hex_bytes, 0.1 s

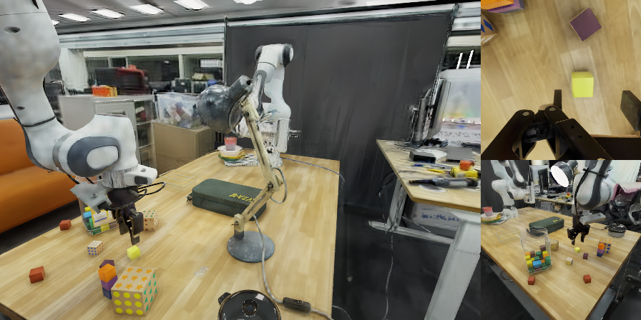R -310 418 581, -1 100 1, -77 -2 63, 62. Camera 490, 1 30 95, 100 -2 0

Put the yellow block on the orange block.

8008008088008008004D6
